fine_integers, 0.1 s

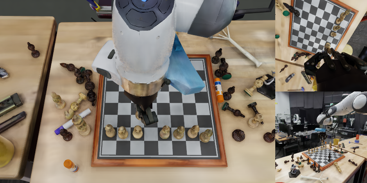R 639 -98 154, -1 0 -100, 94 33 -1, 21. Camera 862 -104 693, -45 0 -89, 0 100 -1
63863,-9825,15378,-18146,-25517,135,2068

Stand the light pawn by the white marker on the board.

65613,-7598,12578,-18450,-25503,22,0
